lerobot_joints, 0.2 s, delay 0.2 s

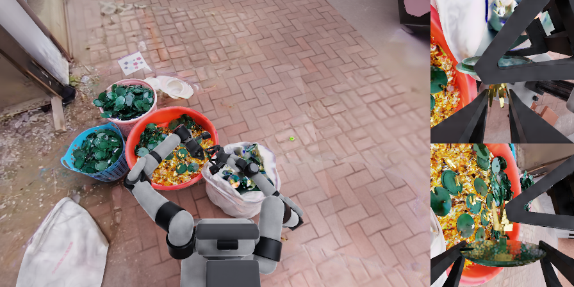R joints -3 36 -29 -127 -46 -15 -42, 440 47 640, 42 80 -44, 41 26 87, 76. L joints -61 42 -55 -94 34 68 -69, 425 86 653, -31 -47 -83, -76 -40 51, 21. Camera -86 42 1755, 47 -3 -88, -5 -100 1
{"right_j1.pos": -3.4, "right_j2.pos": 36.1, "right_j3.pos": -28.8, "right_j4.pos": -127.2, "right_j5.pos": -46.2, "right_j6.pos": -15.4, "right_j7.pos": -41.6, "right_grip.pos": 84, "left_j1.pos": -61.0, "left_j2.pos": 41.9, "left_j3.pos": -55.1, "left_j4.pos": -93.6, "left_j5.pos": 34.3, "left_j6.pos": 67.6, "left_j7.pos": -69.3, "left_grip.pos": 24}

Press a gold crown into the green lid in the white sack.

{"right_j1.pos": -3.4, "right_j2.pos": 36.0, "right_j3.pos": -28.6, "right_j4.pos": -126.7, "right_j5.pos": -46.0, "right_j6.pos": -16.1, "right_j7.pos": -41.3, "right_grip.pos": 74, "left_j1.pos": -61.4, "left_j2.pos": 37.5, "left_j3.pos": -54.6, "left_j4.pos": -90.4, "left_j5.pos": 32.8, "left_j6.pos": 68.7, "left_j7.pos": -69.5, "left_grip.pos": 9}
